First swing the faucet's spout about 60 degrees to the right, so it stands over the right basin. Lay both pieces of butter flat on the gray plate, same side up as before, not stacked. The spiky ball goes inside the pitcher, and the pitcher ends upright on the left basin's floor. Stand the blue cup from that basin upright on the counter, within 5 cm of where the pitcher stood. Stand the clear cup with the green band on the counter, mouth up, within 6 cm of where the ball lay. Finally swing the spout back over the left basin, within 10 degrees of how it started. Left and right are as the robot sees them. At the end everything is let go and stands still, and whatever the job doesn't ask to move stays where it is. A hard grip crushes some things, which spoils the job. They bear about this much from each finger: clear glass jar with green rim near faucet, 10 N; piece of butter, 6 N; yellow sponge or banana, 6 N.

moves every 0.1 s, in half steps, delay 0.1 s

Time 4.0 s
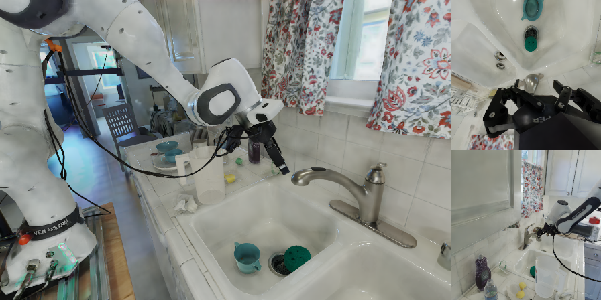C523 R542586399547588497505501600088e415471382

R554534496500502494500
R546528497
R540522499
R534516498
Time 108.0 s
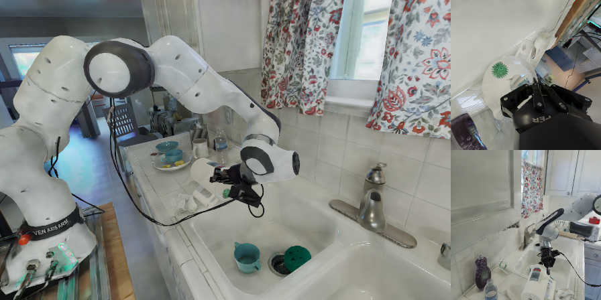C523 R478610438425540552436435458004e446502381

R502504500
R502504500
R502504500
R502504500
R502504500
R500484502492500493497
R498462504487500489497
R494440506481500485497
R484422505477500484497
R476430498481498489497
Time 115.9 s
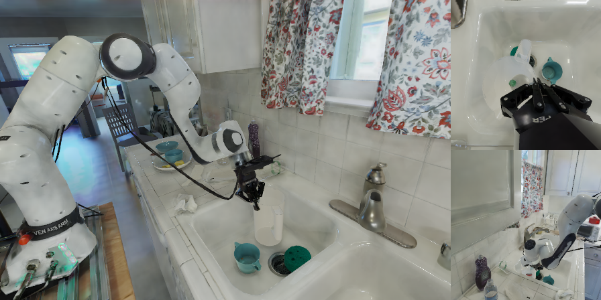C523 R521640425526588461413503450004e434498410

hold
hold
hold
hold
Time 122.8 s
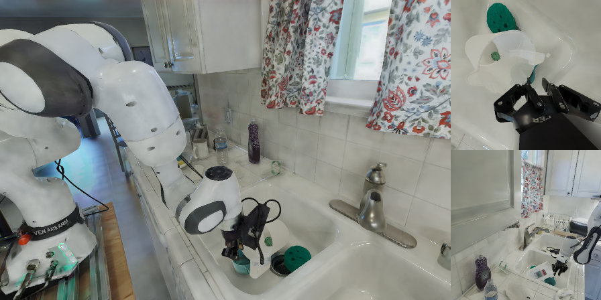C523 R500655388509598518458520411036e440500348

R504502496
hold
hold
hold
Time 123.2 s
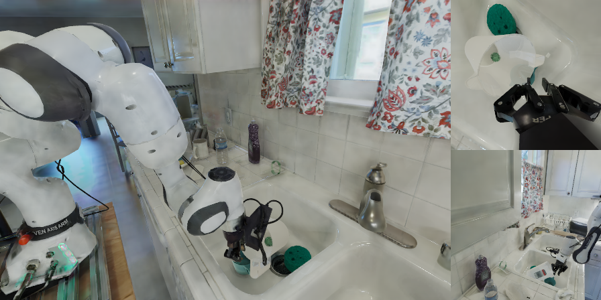C523 R501656388509598518459520411036e440501347

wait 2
R496474496
R495450492
R491426487502510502500
R485408483504518504500
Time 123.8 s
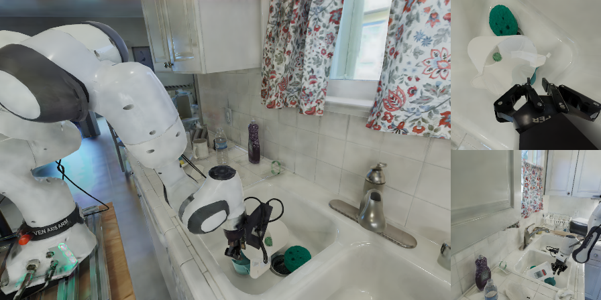C523 R502653388509598519458521412036e438499345

R479422488505530508500
R474444496509540511500
R474468504511546513500
R475480512513552515500
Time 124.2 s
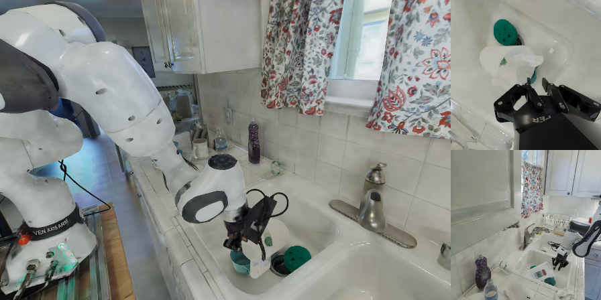C523 R502644387509597523444524420036e432495341

R479484515513554515500
R485484515513556515500
R487484515513556513500
R489486515513556513500
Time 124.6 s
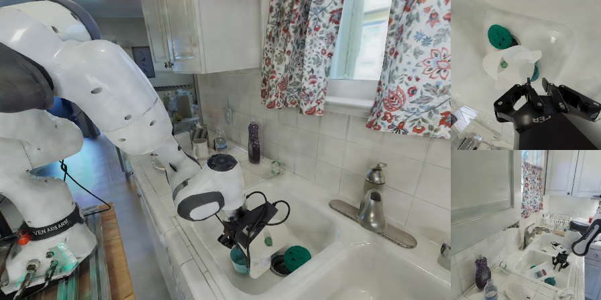C523 R501643390508596527425524438036e431494340

R489486515515558511500
R491484515515558509500
R493484516515558509500
R493486514515558509500
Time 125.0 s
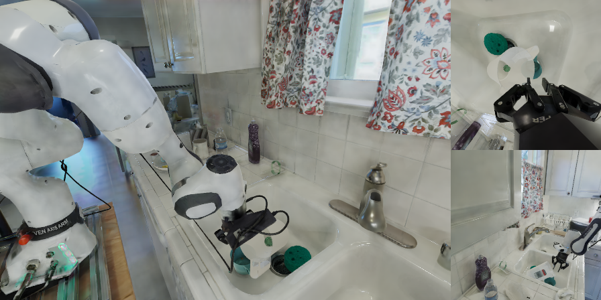C523 R501642392509595531411522461036e431494340

R495486514515558509500
R495486516515558509500
R495488516515558509500
R495488516515560509500
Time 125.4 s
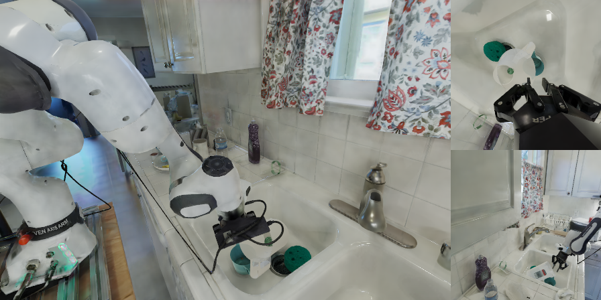C523 R501640394512593535403518486036e431493340

R495490514515560509500
R495490514515560509500
R495490514515558509500
R495490512515558509500
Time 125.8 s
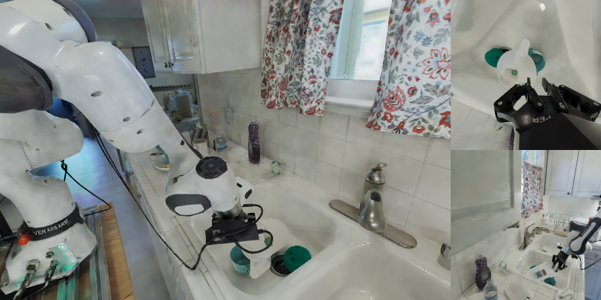C523 R501639397517591538402512514036e431493340

R495492512515558509500
R495492510515558509500
R495492510515558509500
R495494510515558511500
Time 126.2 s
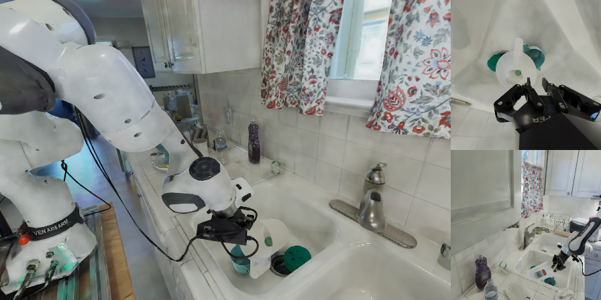C523 R502638399522589540408505539036e431494339

R495494508513552509500
R496496506511548509500
R494496502506534504500
R494498498504522502500
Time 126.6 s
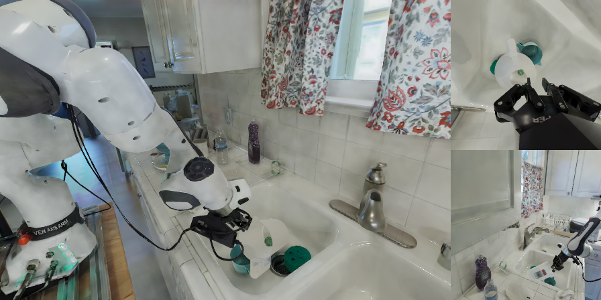C523 R502637401526588541418498557036e431494339

R494500494500514500500
R495500492500512500500
R495500492500510500500
R495500492500510498500
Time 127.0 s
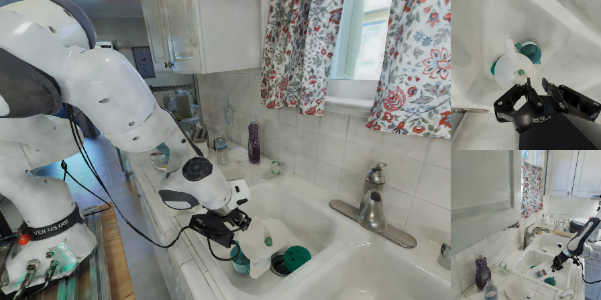C523 R502637401526587541420497559036e431494339

R492500493498508498500
R494500496
R496500498
hold
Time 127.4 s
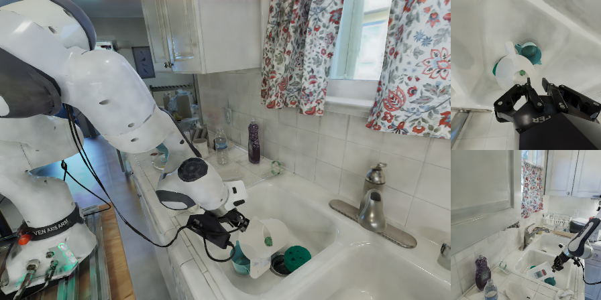C523 R501637400529587540422497562036e431494340

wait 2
R506516506
R509532515
R515546521500500500500
R520552523
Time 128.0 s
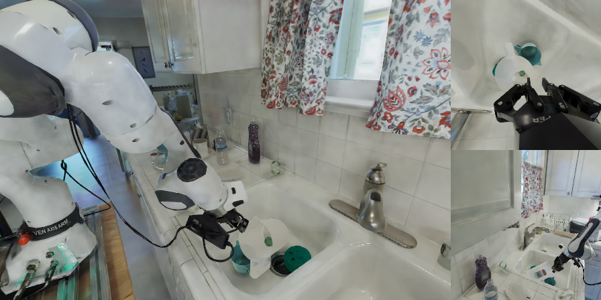C523 R501639401529588539422498562036e433496341

R525552522
R525548518
R523542514
R521536510
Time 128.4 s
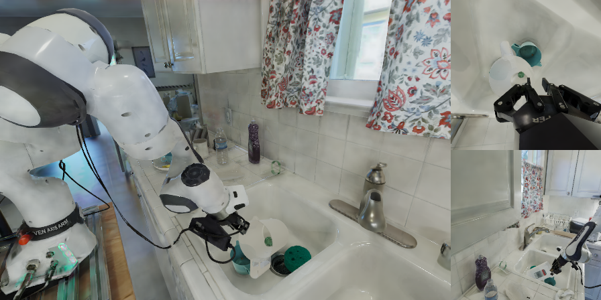C523 R502644404528587539422497562036e437500342

R522534508
R520532507
R520532507
R518528507
